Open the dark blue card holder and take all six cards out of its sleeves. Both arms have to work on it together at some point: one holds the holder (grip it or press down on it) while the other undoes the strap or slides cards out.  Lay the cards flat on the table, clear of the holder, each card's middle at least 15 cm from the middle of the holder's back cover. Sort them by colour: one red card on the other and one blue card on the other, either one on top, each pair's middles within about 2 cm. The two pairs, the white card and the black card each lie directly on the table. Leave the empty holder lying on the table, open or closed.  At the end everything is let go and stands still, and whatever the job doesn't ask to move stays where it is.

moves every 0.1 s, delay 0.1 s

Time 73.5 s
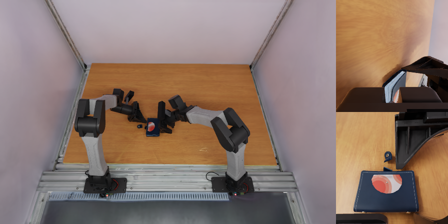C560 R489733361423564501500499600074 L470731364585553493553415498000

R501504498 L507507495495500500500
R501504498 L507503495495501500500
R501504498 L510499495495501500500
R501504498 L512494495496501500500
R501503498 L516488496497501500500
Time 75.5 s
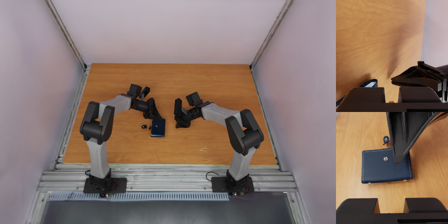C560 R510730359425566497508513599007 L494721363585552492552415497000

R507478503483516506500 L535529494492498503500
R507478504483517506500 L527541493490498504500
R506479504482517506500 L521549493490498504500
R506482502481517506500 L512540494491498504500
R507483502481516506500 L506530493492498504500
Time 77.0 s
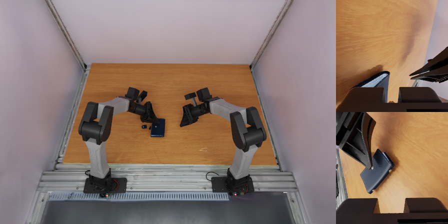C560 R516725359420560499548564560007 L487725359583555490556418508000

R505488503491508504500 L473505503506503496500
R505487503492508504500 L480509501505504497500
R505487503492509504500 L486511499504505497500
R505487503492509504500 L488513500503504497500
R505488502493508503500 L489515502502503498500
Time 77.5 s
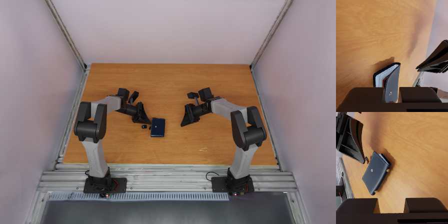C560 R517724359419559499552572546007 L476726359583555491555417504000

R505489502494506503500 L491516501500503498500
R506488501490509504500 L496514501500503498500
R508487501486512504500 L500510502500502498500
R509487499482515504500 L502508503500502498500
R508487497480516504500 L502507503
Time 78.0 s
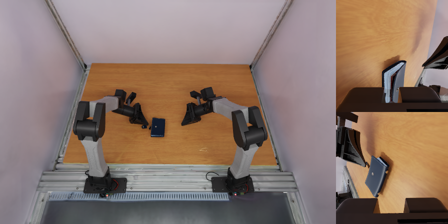C560 R518722360419558501555577531007 L473728359583555491555417503000

R507488494479517504500 L502507503
R507488492478517504500 L502507503
R507490492484512504500 L502505503
R505488496492508504500 L502502503
R505489497497504503500 L502499503
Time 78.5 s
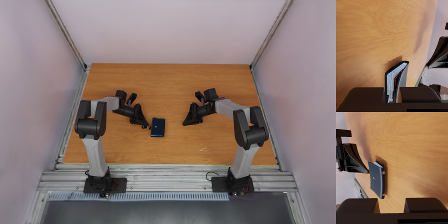C560 R519721359418557502557582502007 L473730359584554489554416503000

R505490496499503503500 L501499502
R505490496500502503500
R505491496500502503500
R504490497
R502490499503500502500
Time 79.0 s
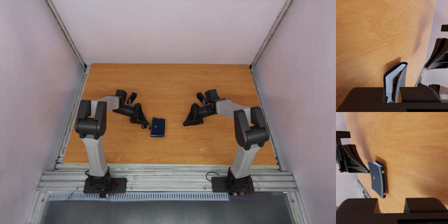C560 R520721358417556502556583497007 L473729360584553490553415502000

R501492500
R501497500
hold
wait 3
L503504505
L505507510500502500500
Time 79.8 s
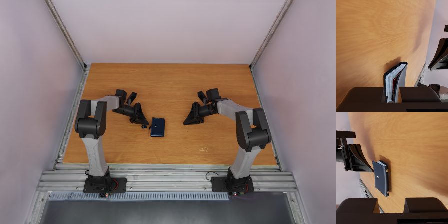C560 R520718359416554503554584499007 L473729360584553490553415502000

L509509509
L513510504
L515506499
L514503497
L513501495497499500500
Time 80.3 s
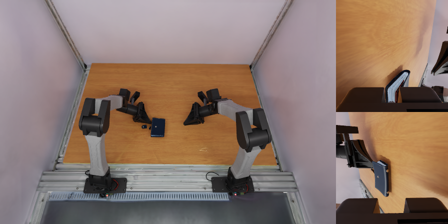C560 R520718359416554503554584499007 L477733364584553489553415498000

L512502495496498501500
L508502493495498501500
L504503491495498501500
L503498491495499501500
L505493491496499501500
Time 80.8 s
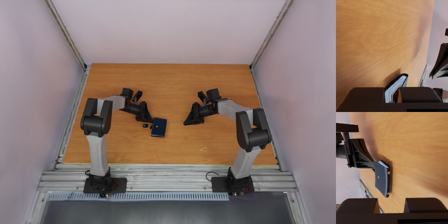C560 R520718359416554503554584499007 L480732365585552490552415498000

L509489491497499501500
L512484492
L513481493
L514479494
L514478496
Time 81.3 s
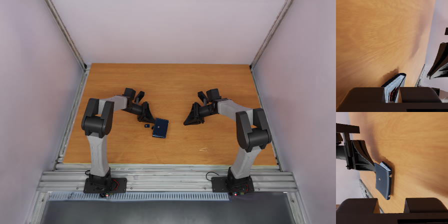C560 R520718358416554503555584499007 L483730363585552488552415502000

L513479497
L509483498
L504486499
L501488500502498502500
L501489500502498502500
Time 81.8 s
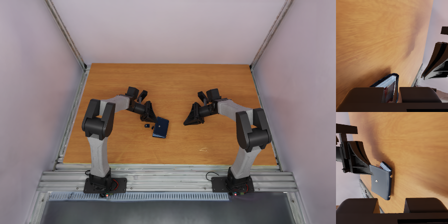C560 R520718358416555503555584499007 L487727362585552487552415503000

L501489501503498501500
L501488500503499501500
L501490499
L500496498
L500502497
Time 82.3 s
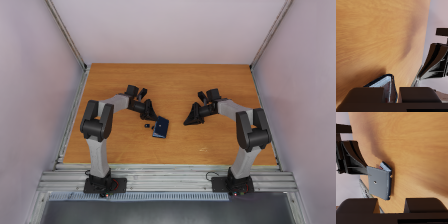C560 R520718358416555503555584499007 L487724363585552489553415500000

L499504497
L499503497
L499502498
L500501498
L500501499
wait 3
R489510504500500500493
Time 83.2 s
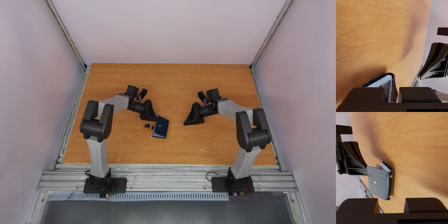C560 R520718358416555503555584499007 L487724362584553489553415501000

R478519507500500501493
R469528508
R464536502493500501500
R464538500491501500500
R465537501491502500500
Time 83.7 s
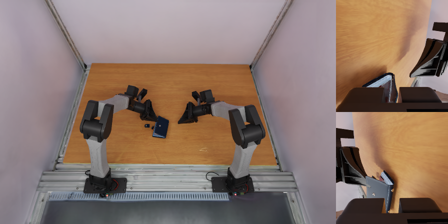C560 R511724363415552506552585506000 L487724362584553489553415501000

R473527500492502500500
R480519499493502499500
R484511501495501500500 L505495498
R484509503 L510489496
R487508502 L516486495
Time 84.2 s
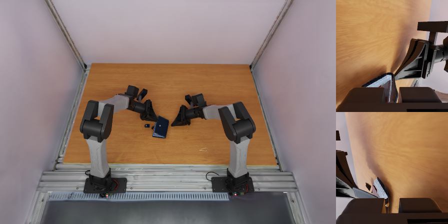C560 R503732363415552505552585500000 L488724362584553488553415501000

R489506503 L518483496
R491503505 L519484498
R491503505 L519487498
R492503505 L512492500499497501500
R492503505 L511494500498497501500
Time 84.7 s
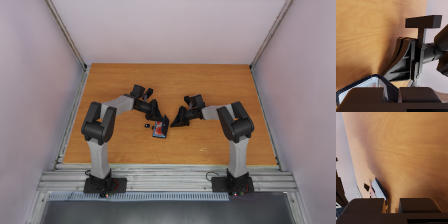C560 R502733363415552504552585498000 L496720360584553487553415499000

R493502504 L510496501499497501500
R495501503 L512496501
R497501502 L509496500
L507498500
L506499501
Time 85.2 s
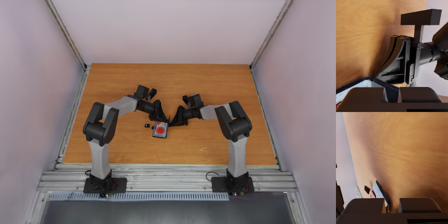C560 R500734364414552504552586498000 L500720359584553487554416501000

L507500501
L508501499
L506502499
L503503500
L501503500
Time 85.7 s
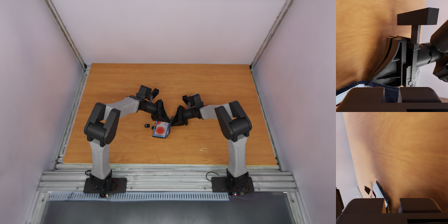C560 R500734364414552504552586498000 L503720359584553488553415500000

L500502501
L499503500
L499502500
L499502500
hold
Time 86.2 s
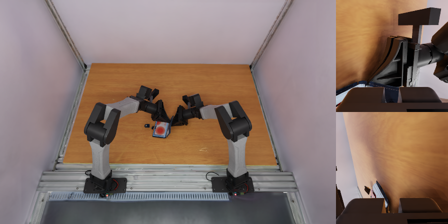C560 R500734364414552504552586498000 L503720359584553488554416501000

hold
hold
hold
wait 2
L506501497
L511502493
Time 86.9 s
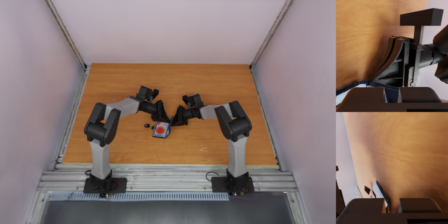C560 R500734364414552504552586498000 L503720359584553489554416502000

L514505492
L514507493
R515498497 L512507497
R530496494 L509510498
R542494490 L508514497497499501500
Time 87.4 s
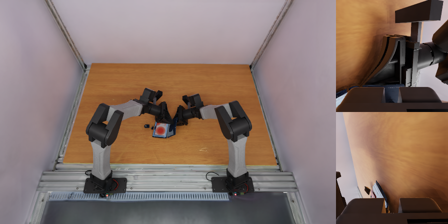C560 R501734364414552503552586498000 L509721357584553490553415499000

R537494491 L504514497497499502500
R538490488503499500500 L504518497496499502500
R540486485504498500500 L505521497496500502500
R546482483504498501500 L506523497496500502500
R533482490506498503500 L504523496495500503500
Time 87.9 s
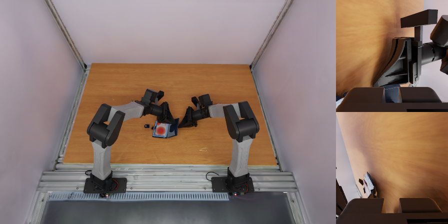C560 R515733361416555502555583492000 L511722357585552491552415498000

R526478489508500504514 L504526496495500503500
R523474484506502504509 L505529496496500502500
R517475483504501504508 L503528496495500502500
R517474485504503503500 L502529494494500503500
R515476483503503503500 L501527496495500503500
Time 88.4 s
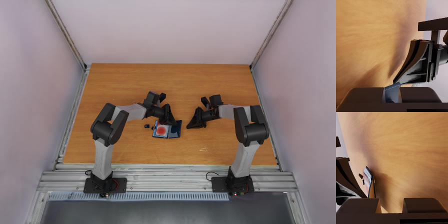C560 R525730359417556507555583494007 L513727357585552491552415498000

R515476481502504502500 L502525497496500502500
R511480487502503502500 L501522496496500502500
R508482487501502502500 L500519496496500503500
R507484486501502502500 L499518496496500503500
R507483485501503502500 L499516497496500502500
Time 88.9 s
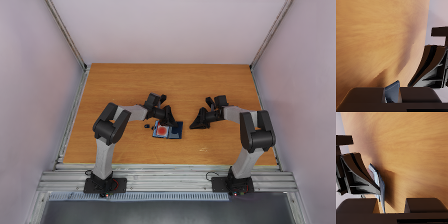C560 R529725356418556511555583493008 L514729357585552491552415498000

R507483486501503502500 L499516496496500502500
R506483487500503502500 L499516496496500502500
R506484486499503502500 L499513497496500502500
R506485486499503502500 L499508498
R505487488500503502500 L500503499
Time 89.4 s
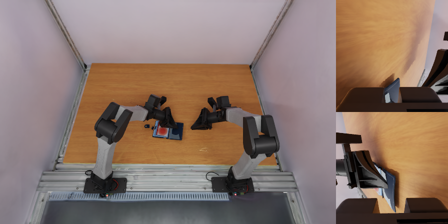C560 R530722354418556513556583493008 L514733356584553490554416501000

R504489490500502502500 L500502499
R504491490 L500502499
R503492491
R503492491499501503500
R503491491499501503500
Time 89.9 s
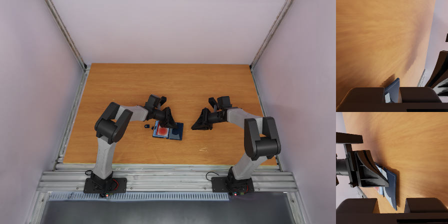C560 R531721353419557514556582492008 L514733356584553490554416501000

R502492492
R500493495
R499495496
R499498498
R499499498
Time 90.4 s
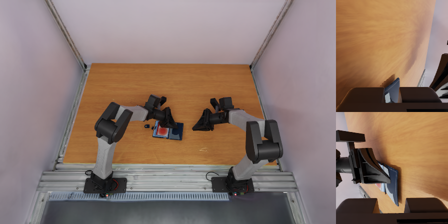C560 R532719352418555515555583492008 L514733356584553490554416502000

hold
hold
hold
hold
L500493500
L500485500
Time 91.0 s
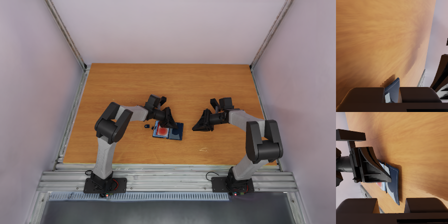C560 R531719351418555514554584491008 L514733356584553490554416502000

L495476500501506500500
L490468502503511499500
L478467510508510495500
L470468519513507491500
L460472523513503491500
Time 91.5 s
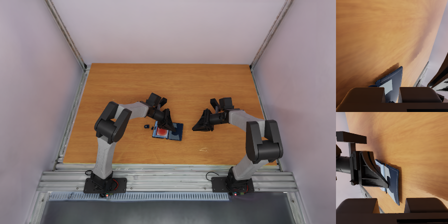C560 R531719351418555514554584491008 L509731351579557477560420507000

L472472520513502492500
L474475518513503492500
L473477516513503494500
L469479518513501494500
L471482521515501494500
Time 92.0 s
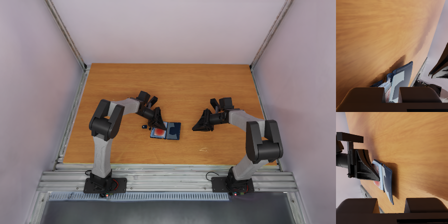C560 R531719351418555514554584491008 L496730353580554475557418507000

L478483520514501496500
L482486518514501497500
L485488518513500497500
L486490518512500497500
L485491518511499498500
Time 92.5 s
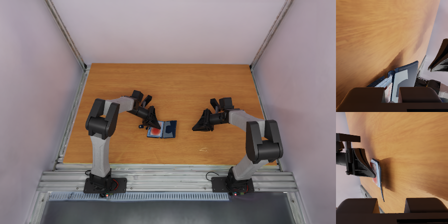C560 R531719351418555514554584491008 L489730354582552476554416504000

L486492517510499499500
L486494517510499499500
L486495517509499499500
L487496516509499500500
L490496516509499500500
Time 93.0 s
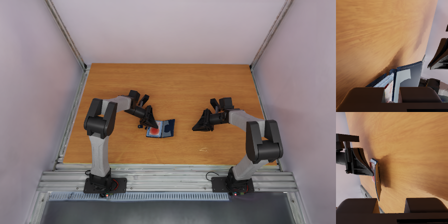C560 R531719351418555514554584491008 L485730355583551477553415503000

L492496515509499500500
L493496515508499501500
L493495515508499501500
L493496515508499501500
L493495515508499501500
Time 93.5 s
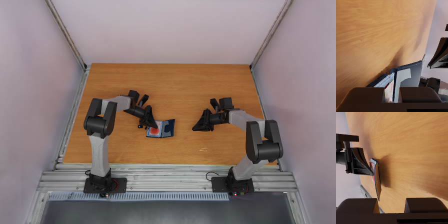C560 R531719351418555514554584491008 L485730355583551477553415501000

L494496513507499501500
L497496509505499500500
L500496504
L500496502
L500496502
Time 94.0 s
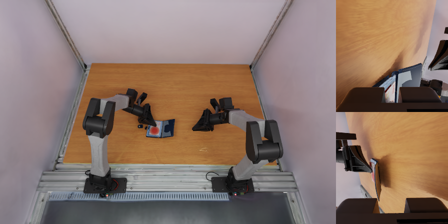C560 R531719351418555514554584491008 L483730358583553480553415498000

L500496502
L500496502
L500496501
L500496501
L500496501
L500497500
L501497499
L501497499
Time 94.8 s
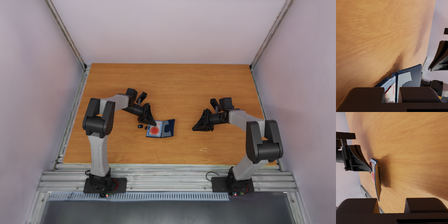C560 R531719351418555514554584491008 L483730359583553481553415497000

L501497499
L501497498
L501498498
L501498498
L501498498
L501499498
R487497503500499500492 L496495497499499500500
R473495506500498500492 L491491496499498500500
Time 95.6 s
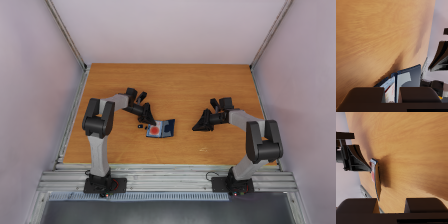C560 R531719351418555515554584491004 L483729359583553482554416496000

R462494507 L485493497
R458494509498499500500 L482500497
R458498513497500499500 L481507497
R458502515496500499500 L481509498
R459511514495500499500 L488509499
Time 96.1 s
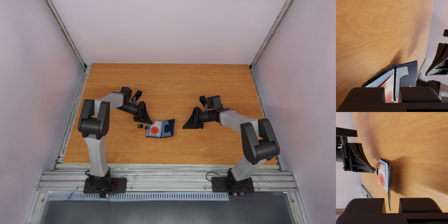C560 R517717353417554513554584498000 L477726359583554484554416499000

R460517512495500499500 L494508500
R474523509495501498500 L499508500
R488527507496501498500 L501507500
R499529506497502499500 L501507500
R503529503497501499500 L501507499
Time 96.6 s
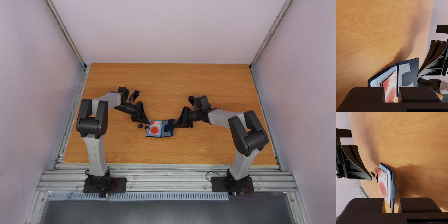C560 R506722356416554512554584498000 L474726359583554484554416496000

R505528497495500498500 L501507500
R506529495494500498500 L501507500
R506527496495500498500 L501505499
R506525496495500498500 L501502499
R506523495495500498500
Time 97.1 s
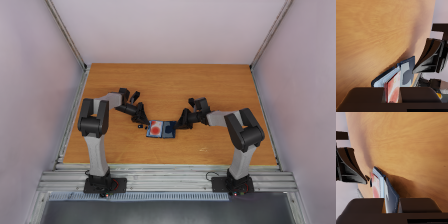C560 R506728357417554512554584497000 L474728359583553483554416497000

R505522496496500498500
R505522495496500497500
R505523495496500497500
R505522495496500497500
R505520496496500497500
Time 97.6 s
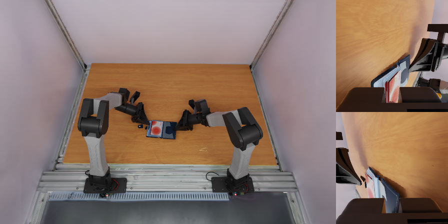C560 R507732356417555512554584496000 L474728359583553483553416497000

R505517496496500497500
R504515497497500498500
R504515497497500498500
R504515497497500498500
R504515496497499498500
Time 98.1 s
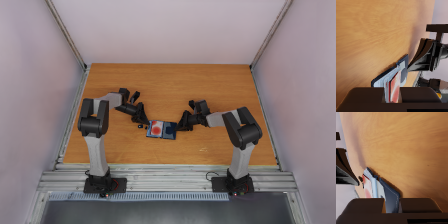C560 R507733356418555512555583495000 L474728359583553483553416497000

R503512497497499498500
R503511497498500497500
R503511498498500497500
R503511498498500497500
R503510498499500497500
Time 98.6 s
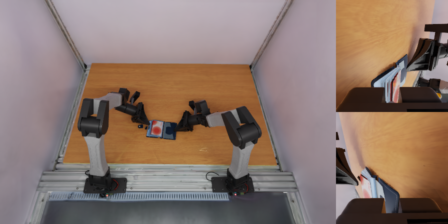C560 R507733356417554511554584494000 L474728359583553483553416497000

R502510498499500497500
R502510498499500497500
R503510497499500497500 L502508500
R503510498499500497500 L505515500
R503510498499500497500 L505518498
R503510498499500497500 L505518493496499500500
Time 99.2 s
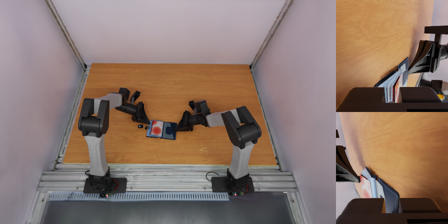C560 R507733356417554511554584494000 L475730361583553485553415494000

R503510498499500497500 L504513490495499500500
R503510498499500497500 L502509489494500500500
R503510498499500497500 L501509489494500500500
R503510498499500497500 L501511490495500500500
R502510498499500497500 L497520489495500505500
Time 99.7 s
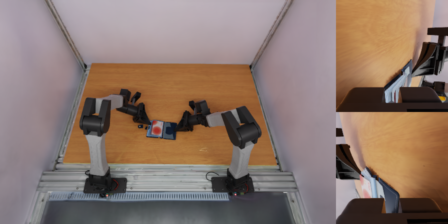C560 R507733356417554511554584494000 L476733362584553486553415494000

R502510498499500496500 L493528489496501509500
R502510498499500496500 L490534488497501512500
R502510498499500497500 L490534488497501512500
R502510498499500497500 L489537488497501513500
R502510498498500497500 L488540488498502515500
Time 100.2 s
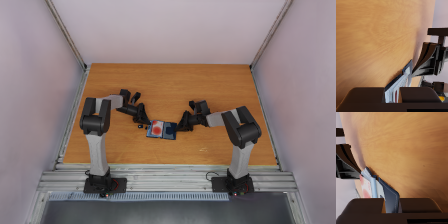C560 R507733356417554511554584494000 L475733362584552486552415495000

R502510498498500497500 L487542487498502516500
R502510498499500497500 L486543487498502517500
R502510498499500496500 L485546487499502518500
R502510498499500496500 L484548486499502519500
R502510498499500496500 L482551486499502520500
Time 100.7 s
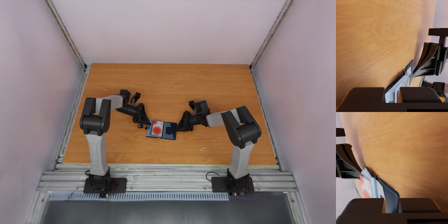C560 R507733356416554510554584494000 L475734362584553486552415495000

R502510498499500496500 L482552486499502521500
R502510498499501497500 L482552486499502521500
R502510498499501497500 L482552486499502521500
R502510497498500496500 L482552486499503522500
R502510497498500496500 L482552486499503522500
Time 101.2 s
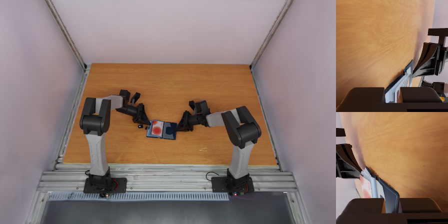C560 R507733356416554510554584494000 L475734362584552486552415495000

R502510498499501496500 L482552486499503522500
R502510498499501496500 L482552486499503522500
R502510498499501496500 L482552486499503522500
R503510498499501496500 L482552486499503522500
R501502498499500500500 L482552486499503522500
R499494498500500503500 L482552486499503522500
R498487497500500503514 L482552486499503522500
R497479498500500502509 L482552486499503522500
R492474498500500503508 L482552486499503522500
R487474501 L482552486499503522500
R478475505503500504500 L482552486499503522500
